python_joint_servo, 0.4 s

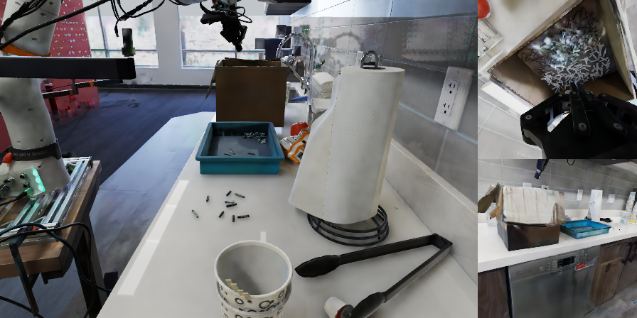R joints 11 24 17 -77 -9 125 -11, 719 324 323, 38 17 -91, -61 78 -11, 5. Camera 383 -968 380, 23 89 -39, 97 -25 0
arm.servo_j([0.195, 0.420, 0.298, -1.345, -0.160, 2.189, -0.192])
arm.gripper.move(0.005)

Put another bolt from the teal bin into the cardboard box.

arm.servo_j([0.193, 0.413, 0.299, -1.354, -0.158, 2.187, -0.194])
arm.gripper.move(0.000)
